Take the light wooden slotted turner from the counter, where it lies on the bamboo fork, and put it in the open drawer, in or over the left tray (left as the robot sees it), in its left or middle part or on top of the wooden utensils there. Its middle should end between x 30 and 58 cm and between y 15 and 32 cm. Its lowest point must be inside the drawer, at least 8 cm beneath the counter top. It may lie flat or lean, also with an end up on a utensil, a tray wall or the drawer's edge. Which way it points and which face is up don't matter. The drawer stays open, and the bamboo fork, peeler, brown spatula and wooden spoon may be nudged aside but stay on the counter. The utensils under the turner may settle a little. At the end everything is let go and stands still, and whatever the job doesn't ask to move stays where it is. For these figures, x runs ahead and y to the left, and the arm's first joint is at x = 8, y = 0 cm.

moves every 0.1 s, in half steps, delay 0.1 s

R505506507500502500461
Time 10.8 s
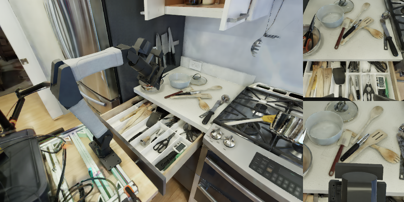C536 R501600419550571550570501428074

R507510516500506500461
R520526536500514498475
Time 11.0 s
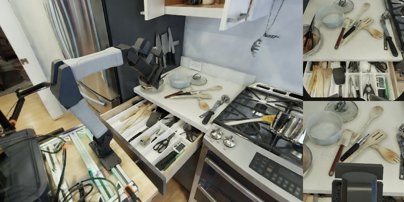C536 R501600419550570550570501428049

R529544554500520498500
R546572580498532500509
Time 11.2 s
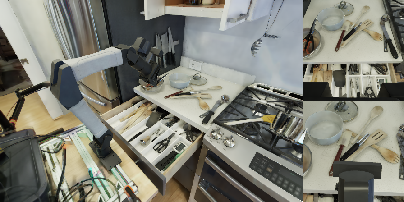C536 R502599422552569551569501428031

R560596593496542501500
R567610602496550499500
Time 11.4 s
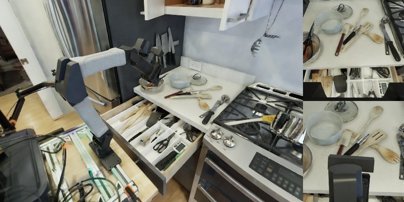C536 R505605430556569546564500423035

R572604605501554496500
R578588608504556491500
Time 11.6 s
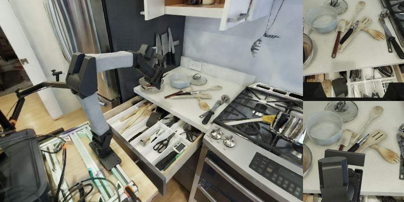C536 R508616438559571538556498417035

R580578608508556487500
R576578604508556487500
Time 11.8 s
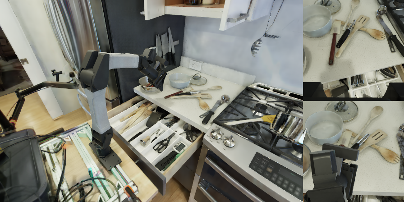C536 R514621448565569531546497411035

R568588596506554489500
R560590584502550490500
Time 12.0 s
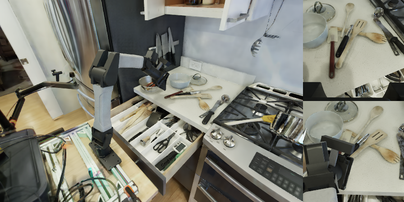C536 R520626457570567525535498406035

R552594573499546492500
R540590558497542495500
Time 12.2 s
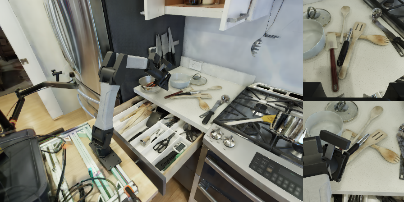C536 R525632466575564519525500403035

R533590543494540499500
R522590524489534502500
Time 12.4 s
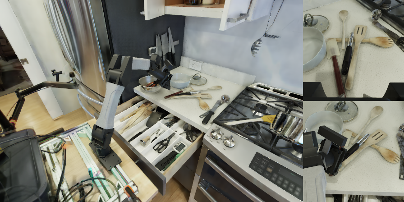C536 R529635473578561515517504401035

R512594512485530503500
R504592499480524507500
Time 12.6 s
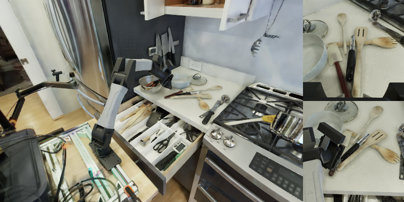C536 R532637478580559511510506401035

R499590494480522507500
R493582484478516508500
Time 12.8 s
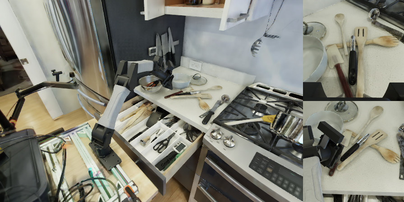C536 R534640480580559508505506400035

R490576478478512508500
R485570473478510508500
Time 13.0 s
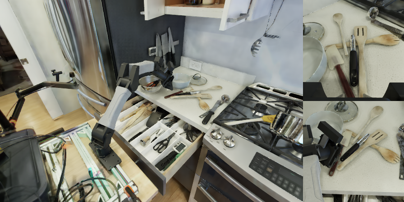C536 R534641481580559506503506400035

R485564473480506509500
R485562473480506509500
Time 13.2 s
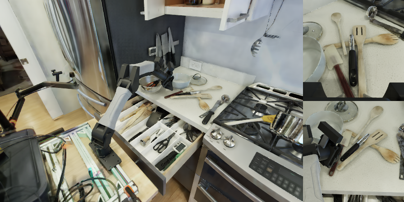C536 R534641481580559505502505400035

R484562475480504509500
R486562477480504507500
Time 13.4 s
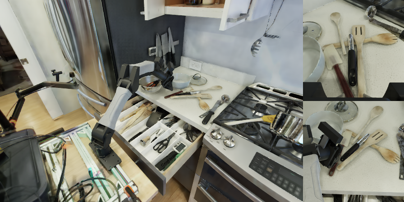C536 R534641480580560504501505400035

R486564477480504507500
R486560479482502507500
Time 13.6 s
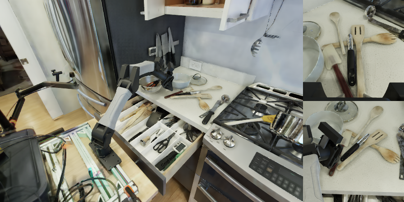C536 R534644479580560501500502400035

R489540484487502506500
R496514491
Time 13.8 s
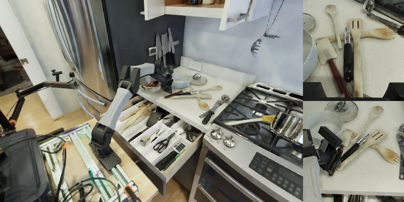C536 R532649478578562498500497400035

R501498496
R504492503
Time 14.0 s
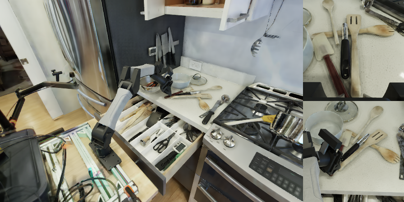C536 R532650477578563496499495400035

R503490505
R503492505
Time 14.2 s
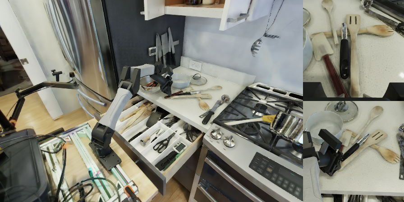C536 R532650477578562496499495400035

R503492505
R503492505
R503494505
hold
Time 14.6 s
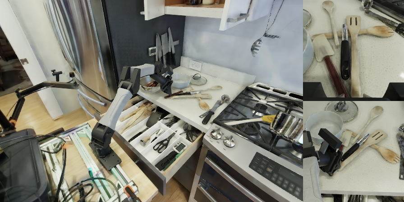C536 R532649477578562497499496400035

hold
hold
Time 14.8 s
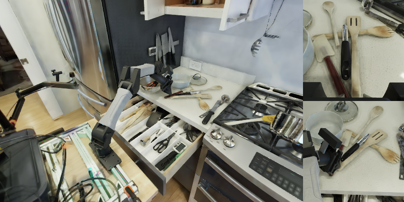C536 R532649477578562497499496400035

R515506497501498504500
R528512491502496509500
R523512494501496508500
R526522493500496512500
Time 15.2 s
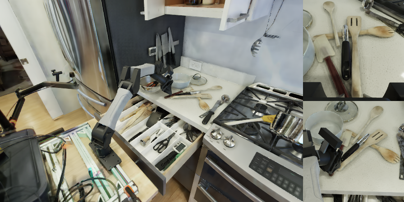C536 R533649477578563498499497400035

R526528493500494512500
R518538491497492516500
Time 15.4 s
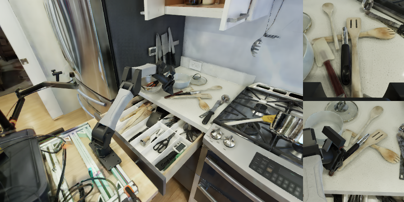C536 R536649477577563499499500400035

R508538489493492515500
R503538492494494513500
